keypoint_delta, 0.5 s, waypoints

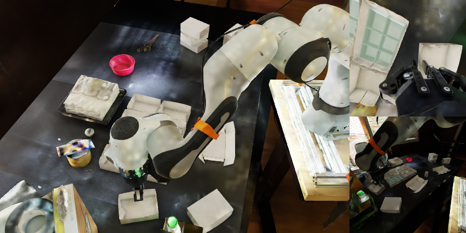R -114 883 431, 2 100 1, 15 0 -99, 21. Camera 916, 0 76 65, 100 0 0

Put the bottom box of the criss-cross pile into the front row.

R497487498498500476491500517
